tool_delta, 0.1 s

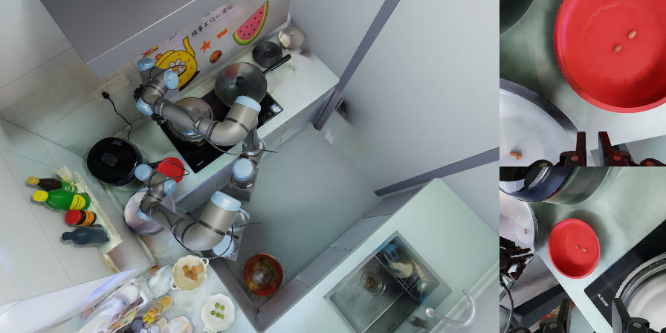R -478 1233 595, -5 88 -47, 10 47 87, 40. L -503 1449 283, 0 100 0, 90 0 44, 14. Camera 1582, 0 96 27, 100 0 0

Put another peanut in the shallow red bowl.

R500500500500500500501 L474451508500500458501
